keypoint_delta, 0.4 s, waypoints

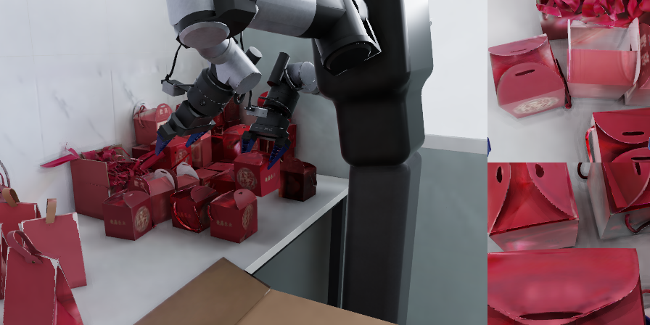R 30 326 1222, -41 78 -47, -75 0 66, 88. L -175 250 1099, -56 71 42, 59 0 81, 102. Camera 483, 0 25 97, 100 0 0

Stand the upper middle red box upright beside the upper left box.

R493552493523500502513500470 L500500500502500504497500496
